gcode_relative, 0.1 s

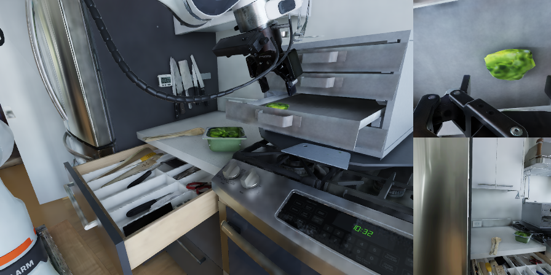R 582 -244 251, 36 -12 -92, 32 95 0, 87. Camera 60 -500 339, 66 67 -33, 69 -72 -7

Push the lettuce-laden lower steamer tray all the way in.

G91 G1 X-12.2 Y-3.9 Z1.3 A-0.2 B0.0 C0.8 S88.0
